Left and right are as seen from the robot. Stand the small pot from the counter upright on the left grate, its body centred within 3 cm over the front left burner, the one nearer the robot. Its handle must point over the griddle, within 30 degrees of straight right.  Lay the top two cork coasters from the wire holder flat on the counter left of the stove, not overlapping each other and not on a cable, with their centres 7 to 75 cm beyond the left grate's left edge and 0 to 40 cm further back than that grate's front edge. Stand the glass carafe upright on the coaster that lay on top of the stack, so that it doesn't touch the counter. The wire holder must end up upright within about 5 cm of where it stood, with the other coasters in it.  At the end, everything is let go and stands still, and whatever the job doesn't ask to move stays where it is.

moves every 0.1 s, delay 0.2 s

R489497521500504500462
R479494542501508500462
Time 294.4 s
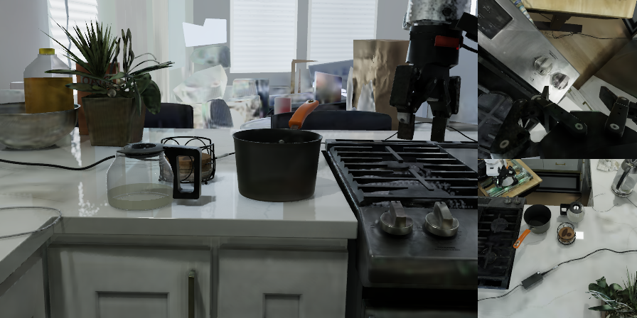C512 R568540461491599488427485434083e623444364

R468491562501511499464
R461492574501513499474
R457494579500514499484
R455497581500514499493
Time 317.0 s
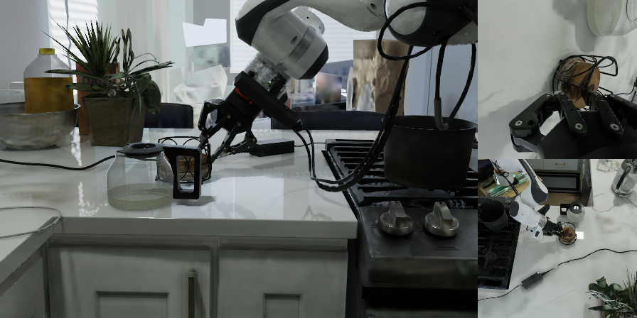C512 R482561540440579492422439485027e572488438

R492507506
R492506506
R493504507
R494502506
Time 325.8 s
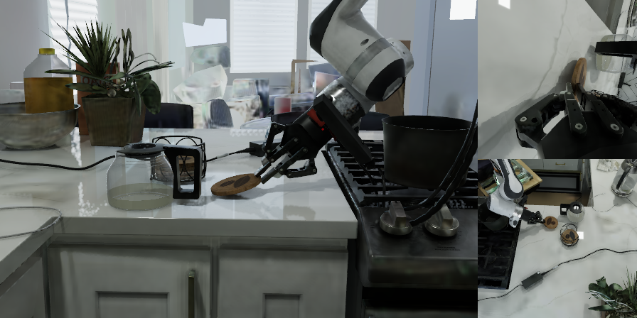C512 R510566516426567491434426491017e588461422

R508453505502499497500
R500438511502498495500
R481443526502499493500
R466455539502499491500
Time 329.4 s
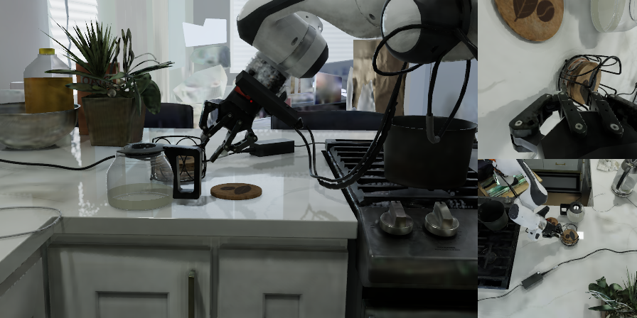C512 R482562543441580490422440484027e572494441

R491503505501502503500
R489502505501502503500
R487501505501502503500
R486501505501502503500
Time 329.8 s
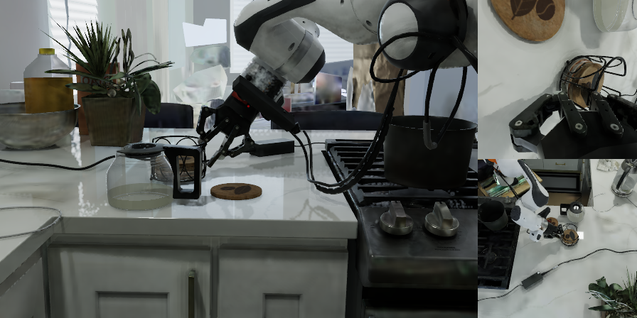C512 R481563543441580490422440484027e571496441

R487502504501502502500
R488503504501502502500
R489505504501502502500
R490504504502502502500
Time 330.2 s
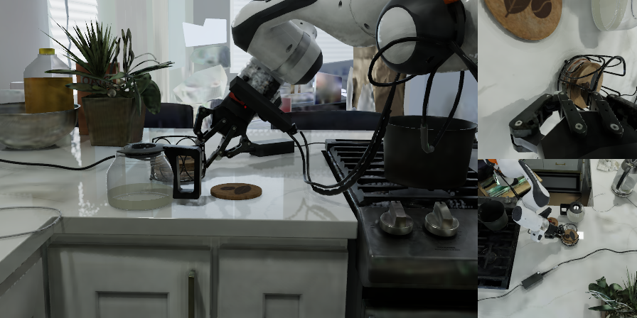C512 R479564543440580490422440484027e570497442

R491503504502502502500
R492502505502502502500
R493502505502502502500
R493502505502502502500
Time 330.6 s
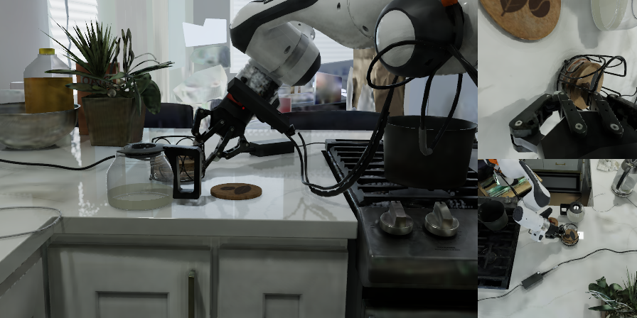C512 R478564543440580490422440484027e570497442

R494502504
R495502502
R497502501
R499502500
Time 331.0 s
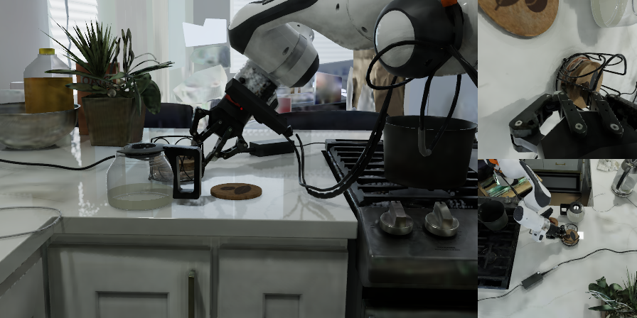C512 R477564544439579492422439484027e570498442

R500502500
R500502499
R500502499
R500502499
R501502499
R501502499
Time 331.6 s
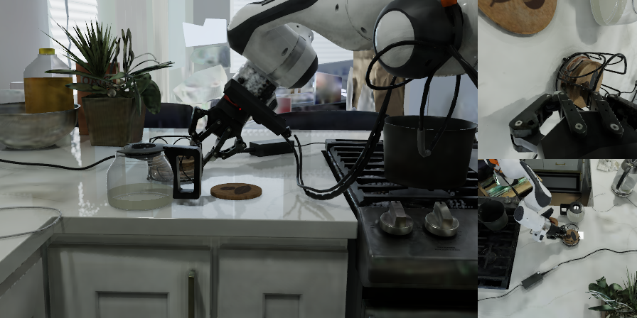C512 R476564544439579493423439484027e570498442

R501502499
R501502499
R501502499499500500473
R501502499499500500473
R502502499499499500475
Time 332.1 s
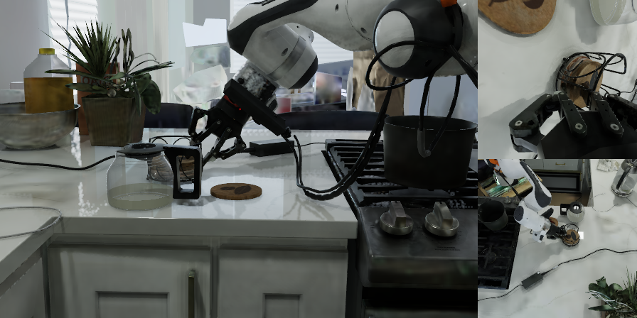C512 R476564544439579493423438484025e570498442

R503505498500499499482
R505503499500499499483
R506502499500499499483
R507498499
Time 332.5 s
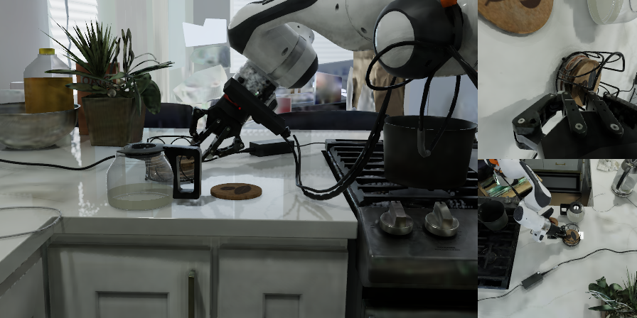C512 R476564544438578493423437485017e570498442

R508494499
R508477499
R508461499
R508445499
R508434497499500498484
R508428496499502497487
R508427495499503497489
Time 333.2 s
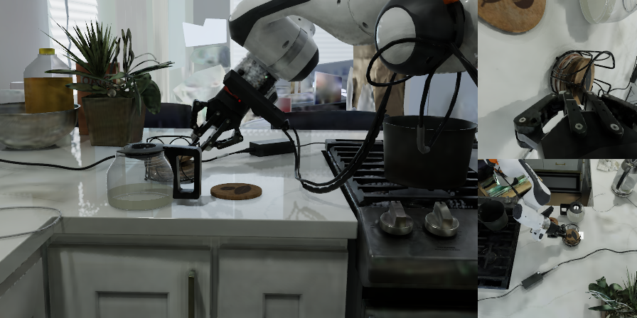C512 R475556545437577493424437485011e570496441

R509444495500502497489
R509461495500501497490
R509477495500500497490
R509486495499499497490
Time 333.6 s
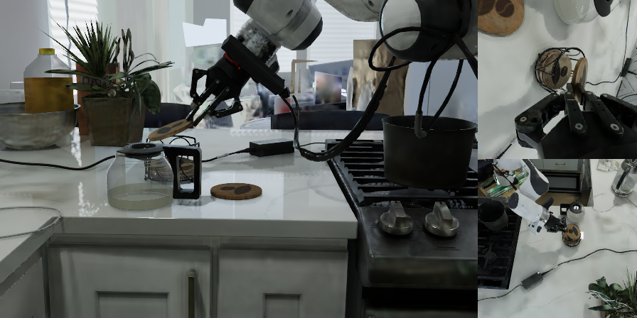C512 R475541545436577496424436488010e571492440

R509488494499499496490
R508487495499499497490
R507486496
R505487497
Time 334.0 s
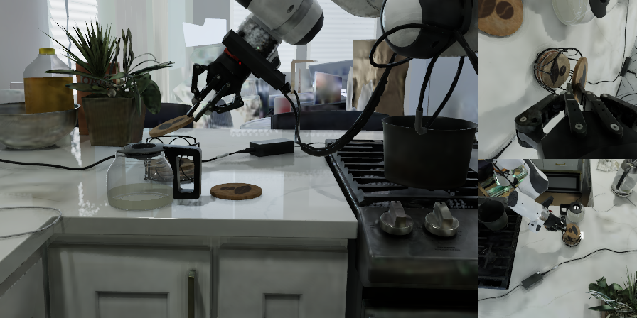C512 R476541544437578495423437488010e572491440

R503492498
R501497499
hold
R499504500
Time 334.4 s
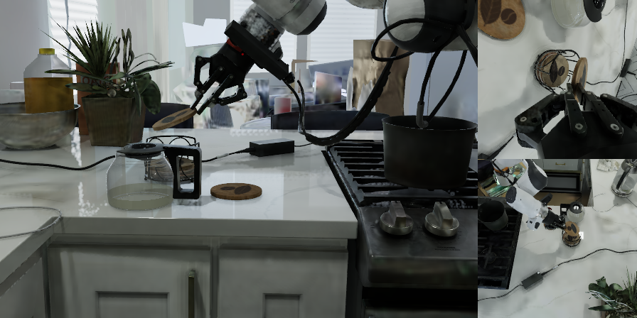C512 R477536544438579495422438488010e572490439

R499503501
R499503501
R499503501
R499503501
R499503501
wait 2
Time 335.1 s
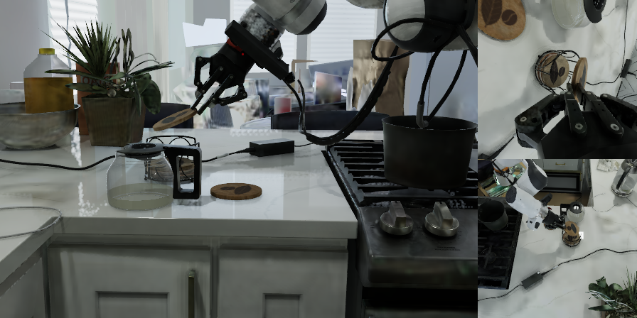C512 R478537543439579494422438488010e572490439

hold
R499498501
R499498501
R525498505500500504490
R550497509498500508490
R572500512497500511490
